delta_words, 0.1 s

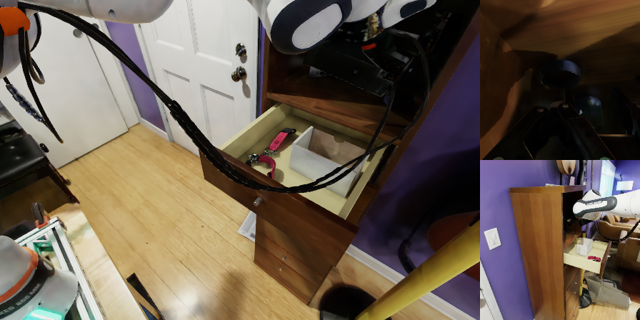R 297 236 500, 56 75 37, -55 0 84, 43. Camera 318, -2 70 72, 100 3 0

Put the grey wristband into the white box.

R right 18 up 1 away 8 cw 1 tipright 1
